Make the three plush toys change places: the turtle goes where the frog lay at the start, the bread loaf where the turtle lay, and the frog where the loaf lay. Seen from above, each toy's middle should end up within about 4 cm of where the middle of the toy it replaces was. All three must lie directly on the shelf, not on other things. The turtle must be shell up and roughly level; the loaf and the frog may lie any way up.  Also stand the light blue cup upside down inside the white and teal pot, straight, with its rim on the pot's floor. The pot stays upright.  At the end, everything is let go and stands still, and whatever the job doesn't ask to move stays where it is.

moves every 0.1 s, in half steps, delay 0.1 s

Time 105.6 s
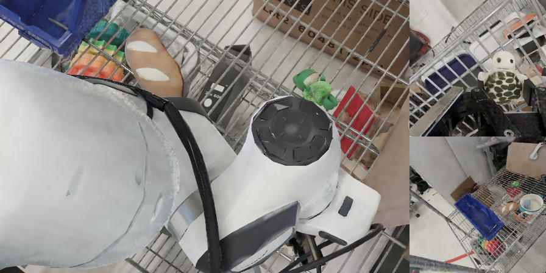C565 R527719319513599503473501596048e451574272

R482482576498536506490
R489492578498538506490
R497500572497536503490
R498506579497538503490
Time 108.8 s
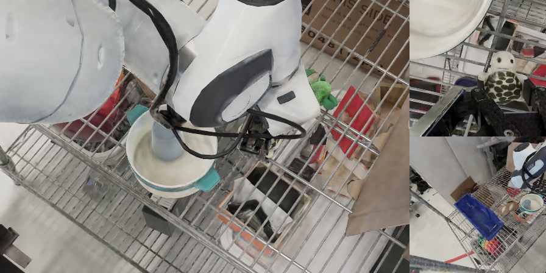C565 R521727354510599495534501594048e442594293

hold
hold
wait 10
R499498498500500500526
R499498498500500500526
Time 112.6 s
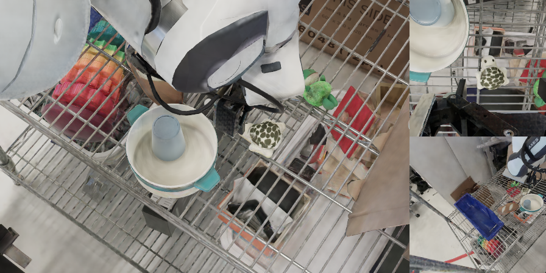C565 R513707359505600502555496583088e437580288

R421504550505540510500
R420510552505540512500
R420510552507540512500
R421510550507540512500
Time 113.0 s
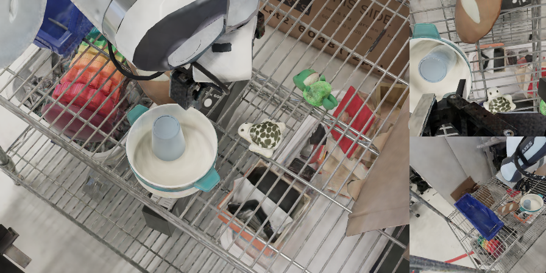C565 R501707367500600505570496572088e432578289

R423508548507538512500
R429508544505536510500
R438506540504532507500
R451506533505528506500
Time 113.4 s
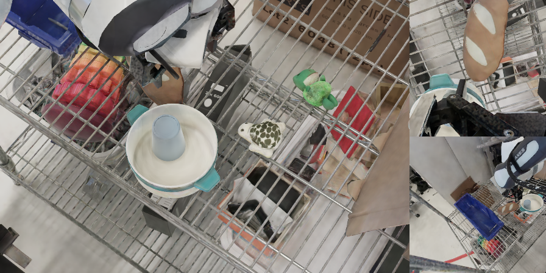C565 R489708374495599509581499559088e428578291

R467504526503522505500
R475504520503520503500
R482504518503518503500
R483504516503516503500
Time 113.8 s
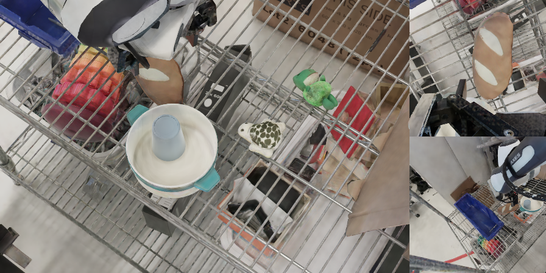C565 R482708378493599510586501551088e426578292

R483504516504514501500
R483506516504514501500
R483504516504514501500
R483504514504512501500
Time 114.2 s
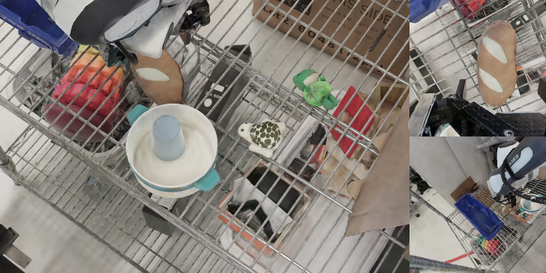C565 R479708379491599511588502547088e425578292

R488504513502512499500
R495502509502510499500
R500502508502508499500
R502502507502506499500
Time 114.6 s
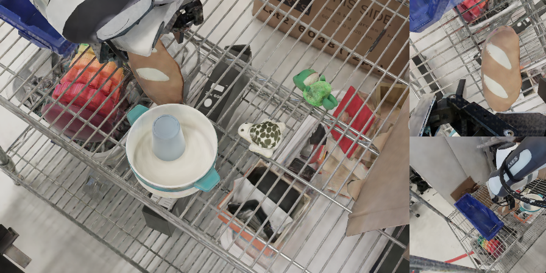C565 R477709380491599512589503545088e424578293

R503502505502506499500
R505502506502506499500
R503502505
R503502503
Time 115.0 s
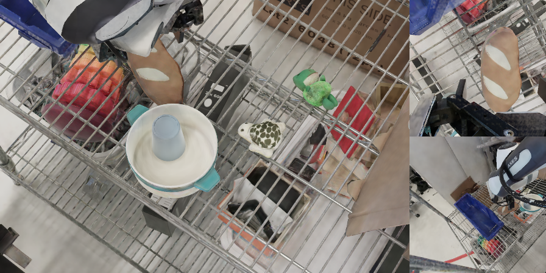C565 R477709381491599513590503543088e424578293

hold
hold
R502502499
R502502499
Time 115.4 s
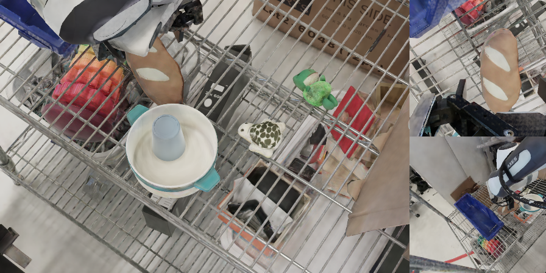C565 R477709381491599513591502542088e424578293

hold
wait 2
R507532506500496500500
R512558510500494500500
R514558510500492500500
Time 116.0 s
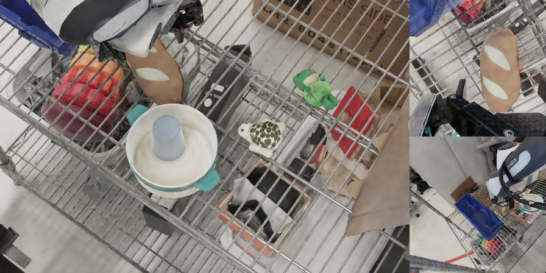C565 R477710380492599513591502542088e424579293

R514568517502490501500
R510564522504488501500
R510550524504488501500
R507546525503488503500
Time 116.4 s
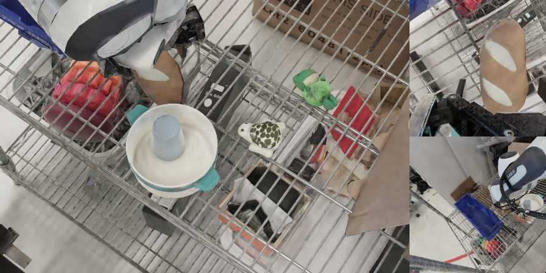C565 R478718379493599511590502544088e425584296

R505540526505490504500
R505530524505490504500
R504526522505492504500
R503524520505494504500
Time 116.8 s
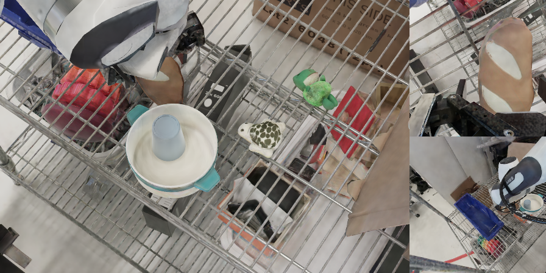C565 R478724380493599510588502547088e426588297

R501518519505494504500
R500512515505494504500
R499508510505494504500
R498500508505496504500
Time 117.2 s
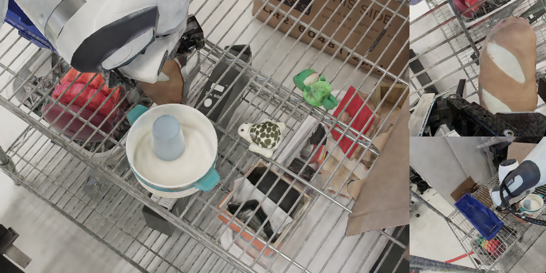C565 R478726380493599511588501547088e426589298

R497496503505496504500
R498496506503496503460
R498496508503494503460
R498496508503494503460
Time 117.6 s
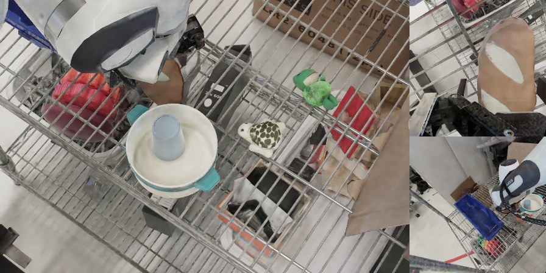C565 R478726380493599511588501547081e426589298

R498496508503494503460
R498496508503494503460
R498496506503494505460
R498496506503496505460
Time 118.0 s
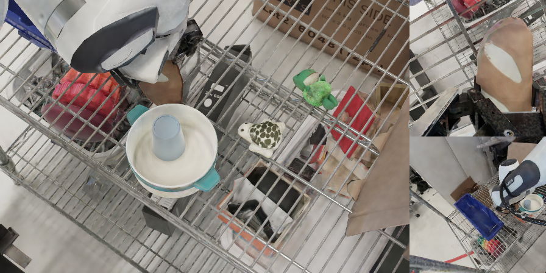C565 R478726381493599511588501547055e426589298

R498496506503498505460
R499496504501498502460
hold
hold
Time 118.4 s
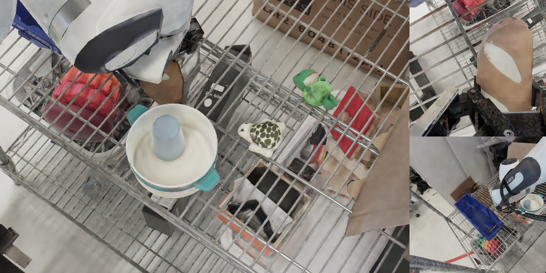C565 R479725381491599513587501549055e428589297

hold
hold
hold
hold
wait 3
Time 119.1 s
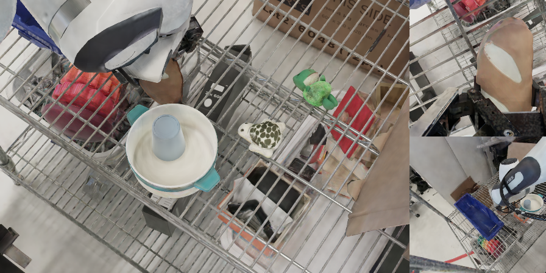C565 R478725382491599513587501549055e428589297

hold
hold
hold
R499468496
R497434495498496499490
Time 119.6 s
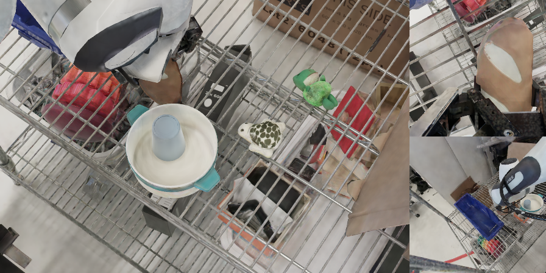C565 R478725382491599513587502549055e428588297

R499392498498492499490
R500360500499490498490
R513354477499488498490
R524362453499486498490
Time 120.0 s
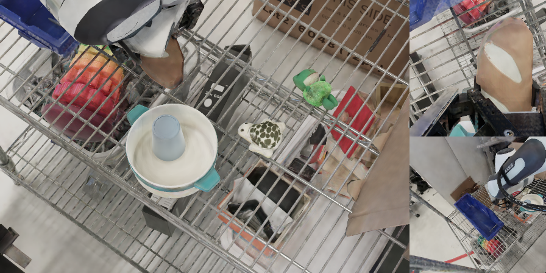C565 R479711384490599513585502553055e427582294

R540410426499488498490
R551456411498488499490
R556492408498488499490
R557514406498488499490
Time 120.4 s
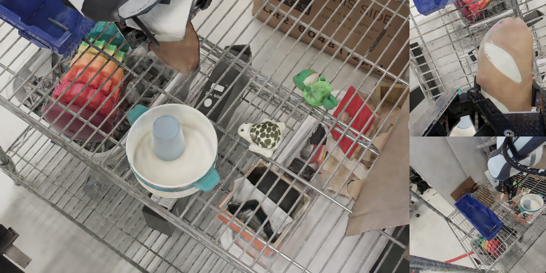C565 R485695377490599513582501557055e427572287

R556520410499488498490
R555520414499488498490
R552516415501490498490
R552512415501490496490
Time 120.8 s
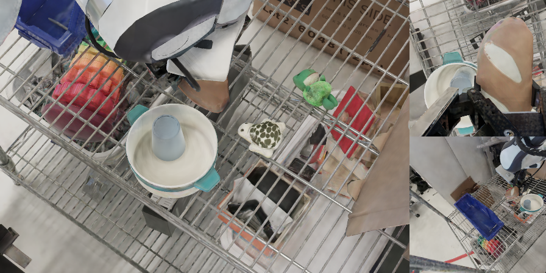C565 R494698364488599511579503562055e431570284

R553512413501490496490
R538506436504492495490
R540508437504492495490
R542508435504492495490
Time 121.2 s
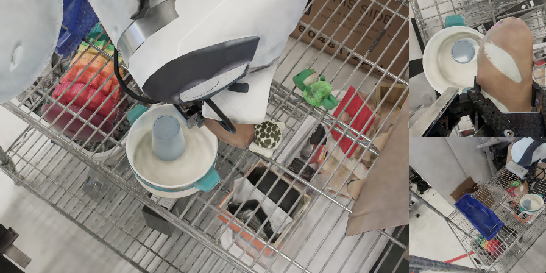C565 R501700353487599510576504565055e435569281

R549512427504490495490
R540510441504494495490
R543510438504494495490
R544510436504492493490
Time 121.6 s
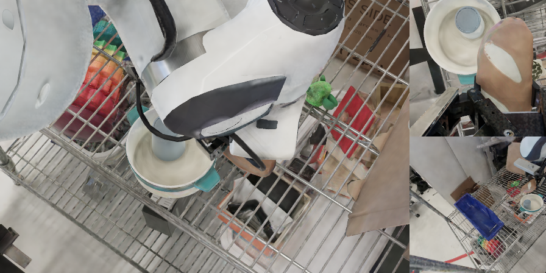C565 R507702343486599509573504568055e438568278

R549512427504490493490
R540508441504494495490
R543510438504494495490
R546510436504492495490
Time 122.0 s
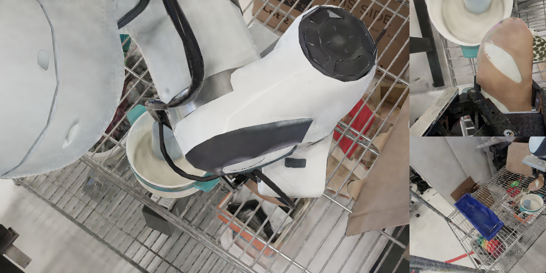C565 R514703334486599509571503571055e441568275

R551512427504492495490
R540510441504494495490
R542526443502494494490
R541540445502492494490
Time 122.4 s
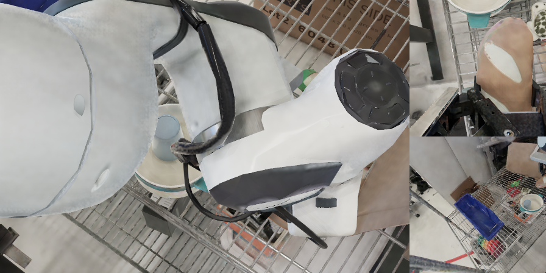C565 R520704324486599510568502573055e445568272

R544552444502490494490
R540550457502494494490
R533560472502496494490
R526564491504498495490
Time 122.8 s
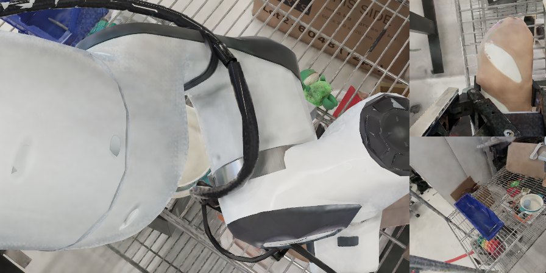C565 R524709315486599508565503576055e448570271

R522566502504498495490
R521562506504500493490
R524552509504500493490
R522544511506502493490
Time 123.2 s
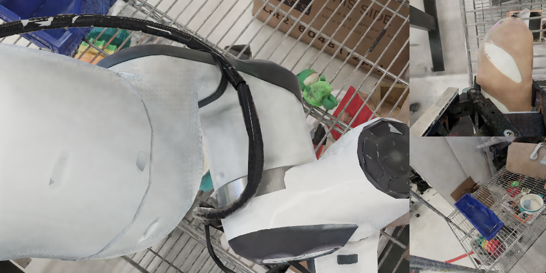C565 R524716313486599507564504577055e451573271

R520538510506502495490
R518534509506502495490
R517534507506502495490
R514534508506502493490
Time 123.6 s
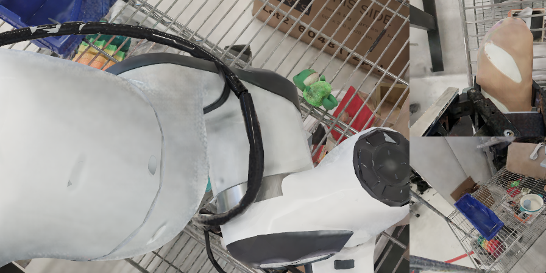C565 R524719313486599507564504577055e452575272

R514536508506502493490
R514532508504502495490
R515526506504502495490
R517520507504502495490
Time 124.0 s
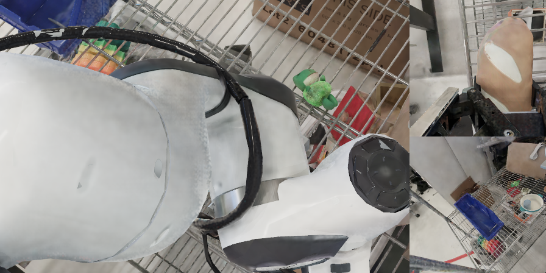C565 R524722313486599508564503577055e453577273

R518516509506502493490
R518516509506502493490
R518516509506502495490
R515514506
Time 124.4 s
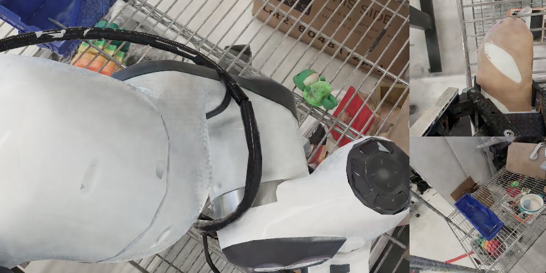C565 R524722313487599509564502577055e453577273

R512512503
R507506504
R503502503
hold
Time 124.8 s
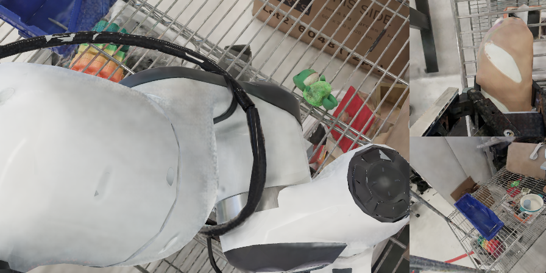C565 R526724313488599510565500576055e454579273

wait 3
R497498497
R497498497
R497498497
R497498497
R497498497
R497498497
R497498497
R496498499
R496498499
R497498497
R497498497
R497498497
R496498499498500499531
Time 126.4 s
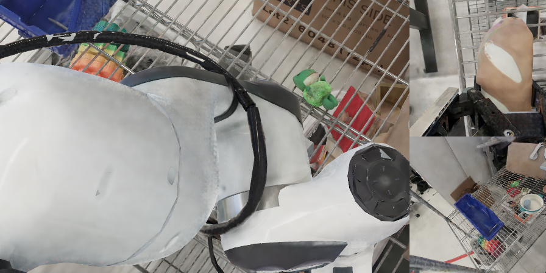C565 R526724314488599510565500576055e454579273

R498498499500500500531
R498498499500500500531
R498496499500500500524
R498496499500500500515
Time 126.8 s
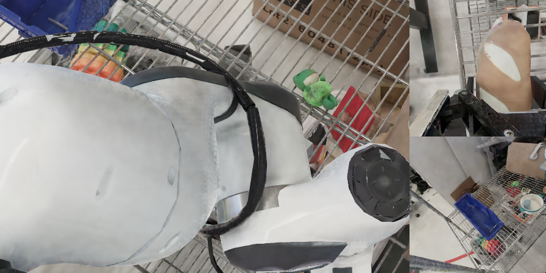C565 R526724314488599510565500576075e454579273

R498496499500500500507
hold
hold
hold
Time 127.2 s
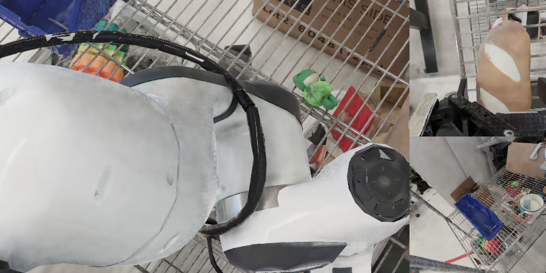C565 R526724314488599510565500576086e454578273

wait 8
R497468497501502498500
R492436493501504496500
R495398509502508494486
R498372527502512492486
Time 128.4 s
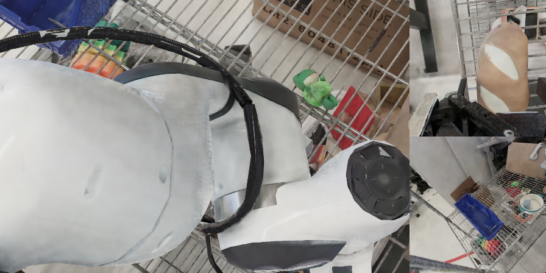C565 R526720314489599511565499576085e452576272

R503398555502514494488
R506434573501514496500
R512472581499514496500
R518500559497510497500
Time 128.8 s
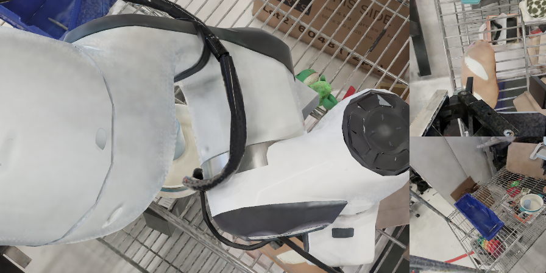C565 R526705323493599515568493573072e446568271

R529516565495510496500
R539526574495512496500
R545532586497512495500
R541532575495510496500
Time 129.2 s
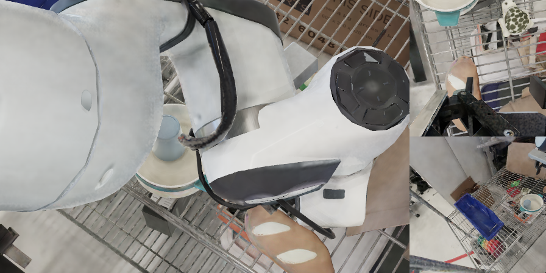C565 R527703333496598517571491569072e445570274

R539534580497510495500
R540534585497510495500
R541532595497512495500
R538530578497510497500
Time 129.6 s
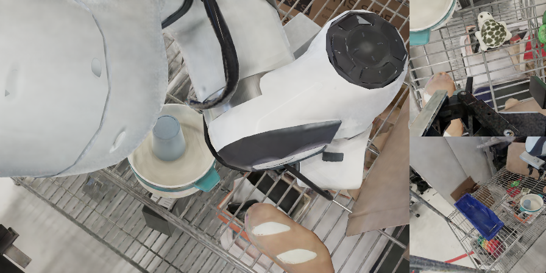C565 R530705344499598518574489566072e446576279

R536532582497510495500
R537534580497510495500
R537532580497510495500
R533532572497510495500
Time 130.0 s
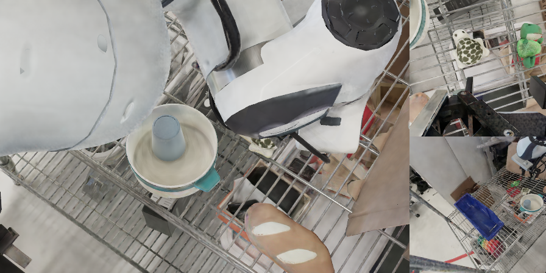C565 R532707355501598520576487563072e447583283

R529532563497508497500
R528530552497508497500
R527528543495506496500
R525526536495506496500
